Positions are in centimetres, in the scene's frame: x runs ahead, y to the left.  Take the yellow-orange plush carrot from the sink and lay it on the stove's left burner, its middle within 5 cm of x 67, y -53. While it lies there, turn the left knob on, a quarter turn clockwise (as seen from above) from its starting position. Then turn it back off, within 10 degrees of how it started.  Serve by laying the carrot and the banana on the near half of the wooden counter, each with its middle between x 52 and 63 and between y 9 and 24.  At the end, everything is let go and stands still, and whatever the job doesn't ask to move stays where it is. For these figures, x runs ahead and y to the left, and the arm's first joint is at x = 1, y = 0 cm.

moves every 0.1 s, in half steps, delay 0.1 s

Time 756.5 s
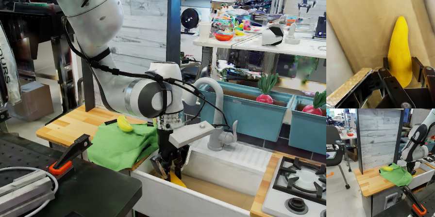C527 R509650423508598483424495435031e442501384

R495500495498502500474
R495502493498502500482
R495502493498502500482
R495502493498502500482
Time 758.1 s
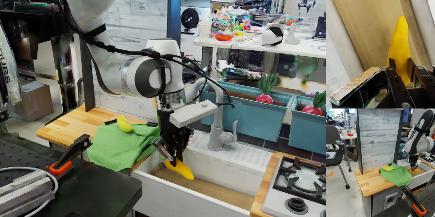C527 R512632422513598486424501435018e441484384

R567408468514490486490
R577434467515490488490
R585448468515490488490
R591454473515490488490
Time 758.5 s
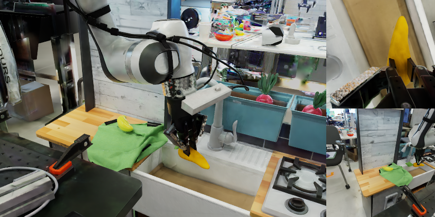C527 R522620415518598490425507434018e442474380

R567460490513492490490
R568460496513492490490
R577458501515490488490
R590454497515490488490
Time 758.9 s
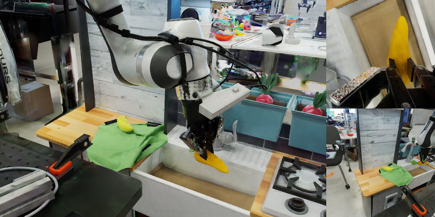C527 R531618409522597493426512433018e447473375

R575460501513490490490
R582460498515490488490
R588458497515490488490
R598458494516490486490
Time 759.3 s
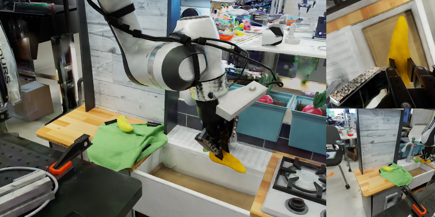C527 R541615405525597496428516432018e450473371

R581464500513492488490
R586466498512492486490
R593468499514490486490
R604470497514490484490
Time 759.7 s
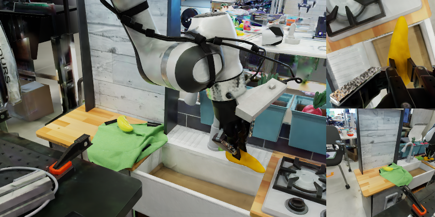C527 R550611401528596500429521432018e455474365

R589476501512492486490
R597480498512492484490
R603482502514490484490
R615480500516490482490
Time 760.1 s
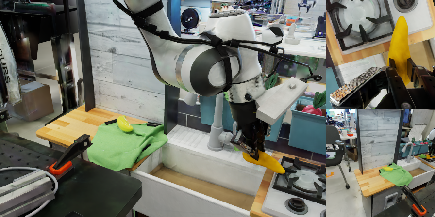C527 R560609397531595503431525432018e459476360

R625486499516490482490
R633492498514492482490
R629498501514492482490
R600500508510492485490
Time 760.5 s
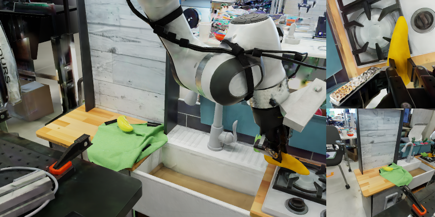C527 R573608394536593509434532432018e463483354

R582514512509494489490
R568522516507494491490
R562524517507494491490
R560522515507494491490
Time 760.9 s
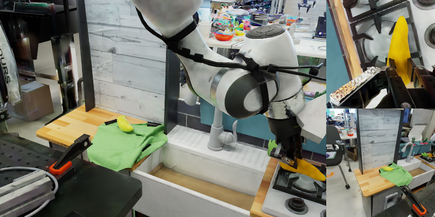C527 R581612394538592512436536432018e466493351

R556514509505496491490
R549508508505496491490
R543502509505496491490
R537500510503496494490
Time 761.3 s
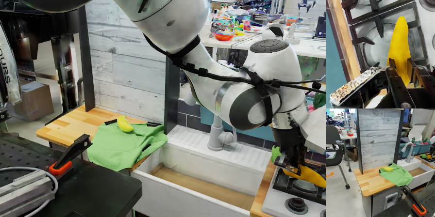C527 R585618395540591513437537432018e466502351

R533500508503496494490
R531500506503496496490
R529504507503496496490
R525504505503496496490
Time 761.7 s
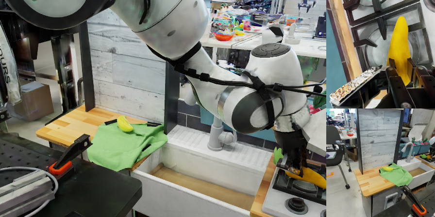C527 R586619395540591513437538432018e466506351

R523504503503496496490
R518502502503496496490
R516500500503496496490
R516500502503496496490
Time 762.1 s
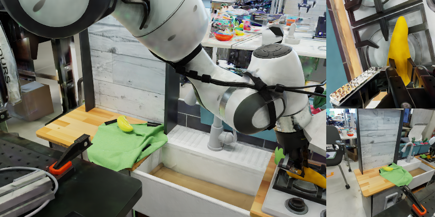C527 R587619396540591513437538432018e466508350

R516500502503496496490
R516500502503496496490
R516500502503496496490
R516500502503496496532
R516500502503496496532
R516500502503498496532
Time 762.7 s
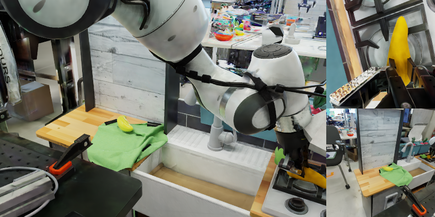C527 R587619395541590513437538432022e466509350

R514500502503498496523
R512500501502498498514
R512494501502498498506
R508494499
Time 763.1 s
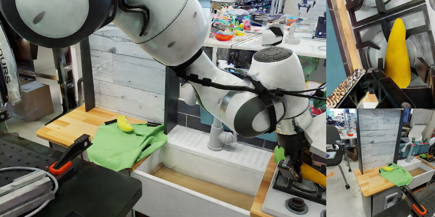C527 R588620396541590514438539432050e466511350

R506492501
R504488503
R504488503
R502490502
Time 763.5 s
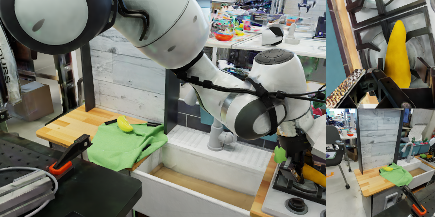C527 R589620396542590515439540432050e465512349

R500494500
hold
R487476495498498502500
R477454493498496502500
R461432478495488509500
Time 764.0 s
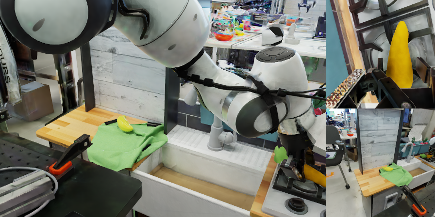C527 R589619396542590515439540431050e466510349

R448414466493482513500
R443430448488474520500
R440454437485466526500
R439480431481462528500
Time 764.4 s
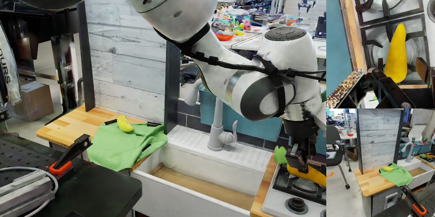C527 R587610392536592515444534424050e468498346

R445500432481460528500
R452516437479460527500
R459526443479460525500
R471538459480466519500
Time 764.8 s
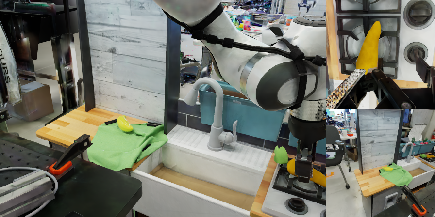C527 R580610382519598511457518411050e469493341

R485544474485474512500
R494552485489480507500
R499552490491486505500
R502542496494490503500
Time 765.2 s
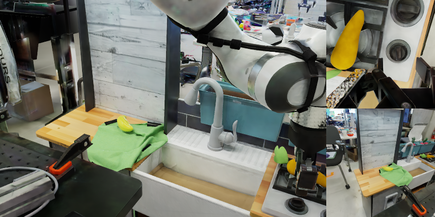C527 R577615376510599505469508405050e470496340

R506534501496494500500
R506528503
R507526505496496498500
R505526505
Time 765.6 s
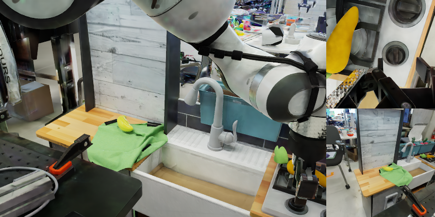C527 R577619375508600504473506404050e469501340

R503528506
R502528504496496498500
R504522502
R504516502
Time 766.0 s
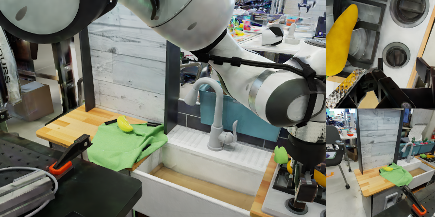C527 R576622376508600503474505404050e469505340

R504510503
R504508503
R502506504
R502508504
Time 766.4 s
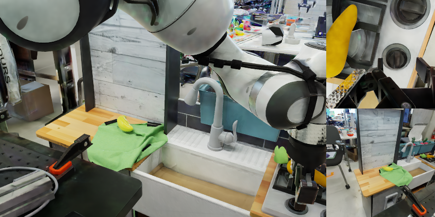C527 R577623376508600503475505403050e469506341

R500508502
R500506500
hold
hold
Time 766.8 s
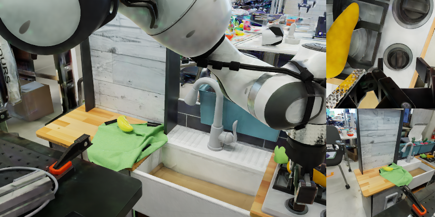C527 R577624376508600502476504403050e469508341

hold
hold
hold
hold
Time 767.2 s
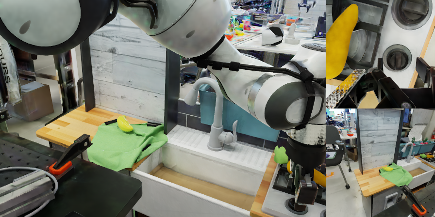C527 R577624376509600502476504403050e469508341

R500500502502502502460
R500498502502502502460
R500500502502502502460
R498500502502502502462
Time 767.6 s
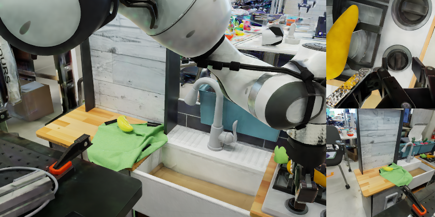C527 R577623376509600502475504403033e469508341

R498502502502502502472
R498502502502500502481
R498502498500500502490
R498502498500500500490
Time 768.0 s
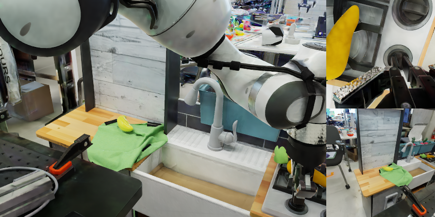C527 R577623376509600502475504403010e469508342

R498502498500500500490
R498502498502526502490
R498502498506554501490
R498502498508590503490
R498502498508616503490
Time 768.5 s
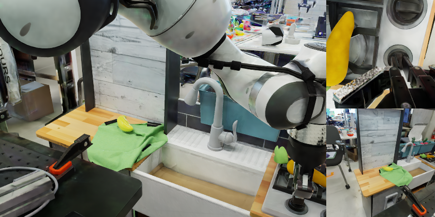C527 R577623376508600503459506409010e468508342

R498502498508634503490
R498502500508642503490
R498502500508646503490
R498502500508646503490
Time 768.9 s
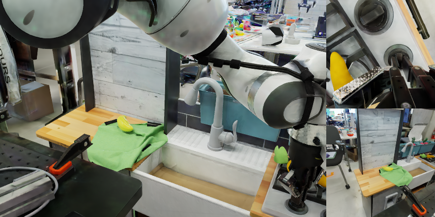C527 R577623376508600503411509456010e468509344

R498502500508628503491
R500502500508612503491
R500502500504572502491
R500502500502540502491
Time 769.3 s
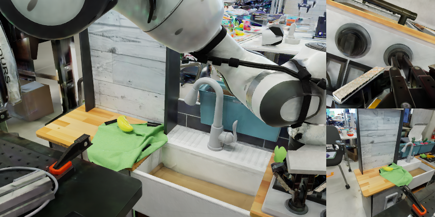C527 R577623376508600503402507519010e467509346

R500502500500518500491
R500502500500510500491
hold
R500502500496476498491
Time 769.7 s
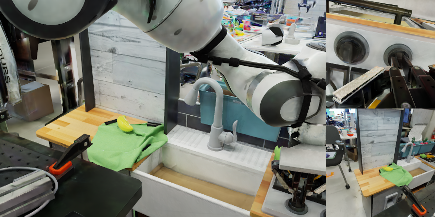C527 R577623376508600503405506531010e467509346

R500502500494446497491
R500502500490406497491
R500502500487378495491
R500502500487358495491
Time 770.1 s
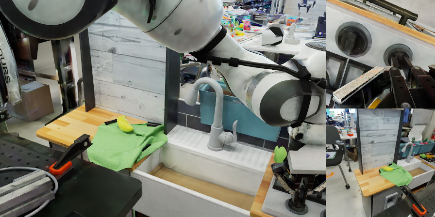C527 R577623376508600502400508503010e467509346

R500502500488348497491
R500502500490346497491
R498502500490346497491
R498502498492362497491
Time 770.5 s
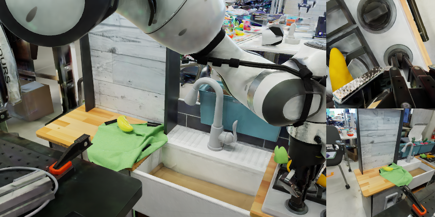C527 R577623376508600501425507434010e468509344

R498502498492380497491
R498502498494420497491
R498502498496452497491
R498504498498474498491
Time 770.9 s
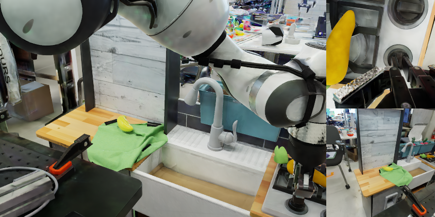C527 R577623376507600502468504405010e468509343

R498504498500484498491
R498504498500488498491
R498504498500490498491
R498504498500490498491
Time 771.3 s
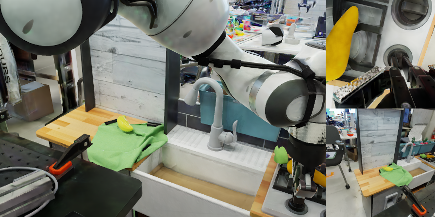C527 R577623376507600502473504404009e468509343

R498504498500490498491
R498498498500496498540
R498494498500500498540
R498486498500500498540
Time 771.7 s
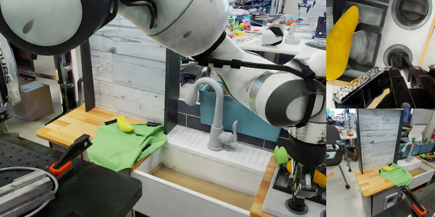C527 R577623376507600502474504404015e468509343

R500474498500500498538
R502452502503506496530
R505432505509512491521
R506418513515520488512
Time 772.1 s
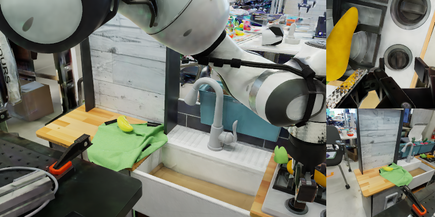C527 R578622376508600502471505405050e468507343

R501410522520526485500
R494420533522530485500
R489434540524532483500
R487452546522534481500
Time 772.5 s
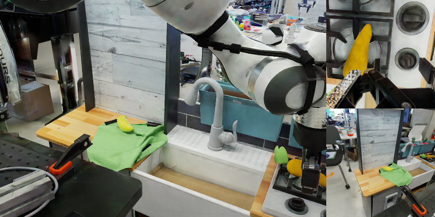C527 R582613380518598509458516411058e469498342

R488464548522534479500
R484474534514522486500
R486478532510520487500
R491476525508518485500
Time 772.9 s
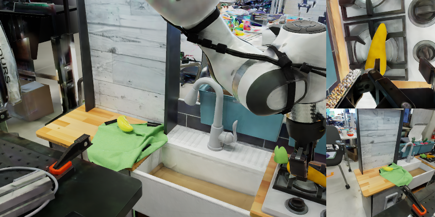C527 R583610386527595515446528421058e469493344

R495474525508518485500
R494476521507514487500
R494476517507512487500
R496476515505512487500
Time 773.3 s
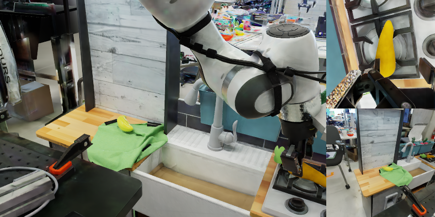C527 R583610390534593517441535427058e468492346

R496478515505512487500
R496478517505512487500
R496480515503508490500
R495480509501504492500
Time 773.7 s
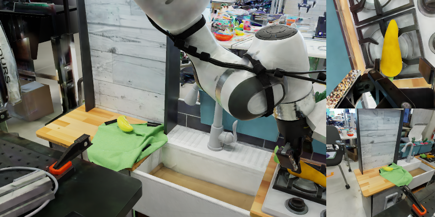C527 R584610393539591516438539432058e467493349

R494482503501502494500
R496482500501500494500
R494484499
R494484499
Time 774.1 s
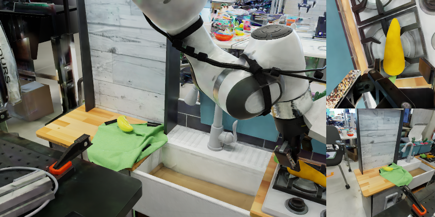C527 R584609394541590516437541434058e466492350

R490488499
R488490497
R488494497
R490498497
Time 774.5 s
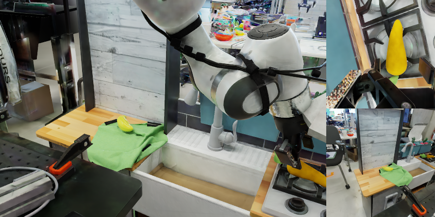C527 R584607394543589517438543434058e466491350

R494500499
hold
hold
R502502502
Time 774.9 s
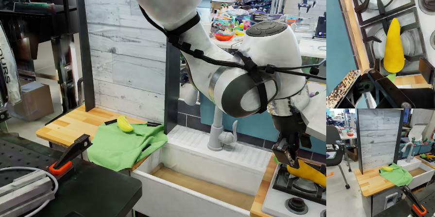C527 R583607393542589516438542434058e466489350

R504502502
R504502502
R504502502
R504502502
R504502502
R504502502
R504502502
R504502502
R504502502
R504502502
R504502502
R502504500
R502504500
R502504500
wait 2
R508518503
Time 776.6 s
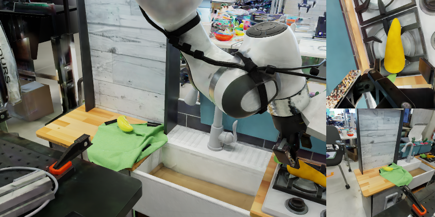C527 R583607394543589516438542434058e466490350

R517532504
R521544506
R523548505
R523544505
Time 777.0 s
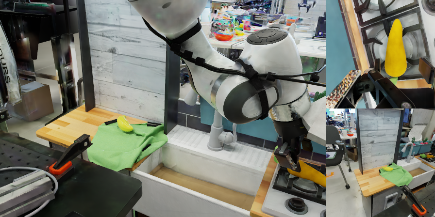C527 R585611394543589517439543434058e466495350

R521536506
R519524504
R514518502
R514516502
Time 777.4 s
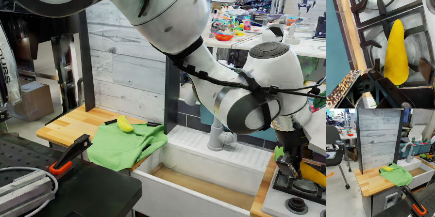C527 R587616395544588517439543434058e466503350

R512516503
R512518501
R510518501
R508514499
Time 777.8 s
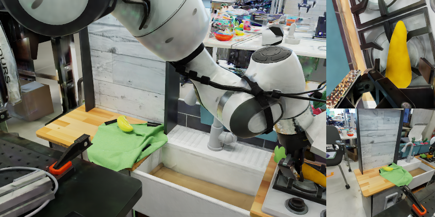C527 R589618396544588517439543434058e466508350

R504508500
R502504498
hold
hold
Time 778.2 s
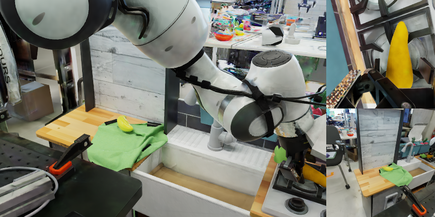C527 R590620396544588517439543434058e466511350

hold
hold
hold
hold
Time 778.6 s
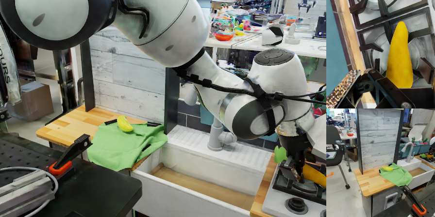C527 R590620396543589517439542433058e465511350

hold
hold
R500500498500502500460
R500500498500502500460
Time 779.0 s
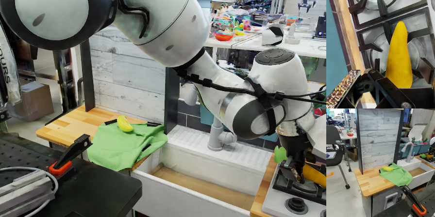C527 R590620396543589516438542433057e466511350

R500500500500502500460
R500500500500502500460
R500500500500502500463
R498502500500502500472
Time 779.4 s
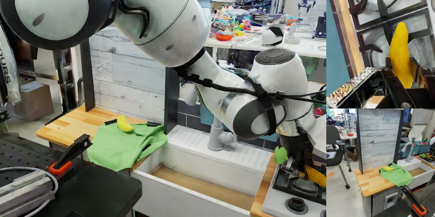C527 R590619395543589516438542433024e466511350

R498502500500502500481
R498502500500500500481
R498502502500500500481
hold
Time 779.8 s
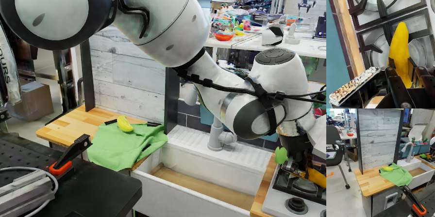C527 R590620395543589516438542434019e466510350

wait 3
R488478497
R475454493
R437430494498498502490
R403410496495496507490
R379418502493494509490
R366436504491492511490
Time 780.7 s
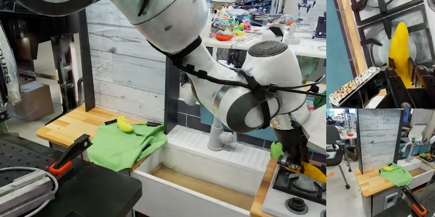C527 R585614396543589516439542433019e466500351

R359456503491492511490
R387470496493494509490
R393474497493494507490
R397474500493494505490
